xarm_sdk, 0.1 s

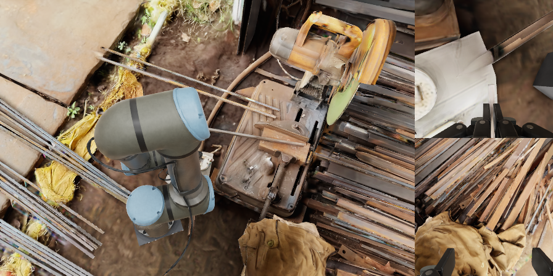R 375 -276 598, 47 0 -88, 2 -100 1, 88. L 135 358 98, -8 -34 -94, -80 -53 26, 7. Camera 112 -20 1420, 12 35 -93, 94 -34 0
right.set_servo_cartesian([375.5, -275.8, 597.6, 179.6, -27.8, 1.3])
right.set_gripper_position(850)
left.set_servo_cartesian([135.1, 357.8, 97.6, 164.4, -13.0, -52.8])
left.set_gripper_position(67)

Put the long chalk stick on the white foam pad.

left.set_servo_cartesian([132.1, 354.5, 56.8, 164.3, -13.2, -52.0])
left.set_gripper_position(0)
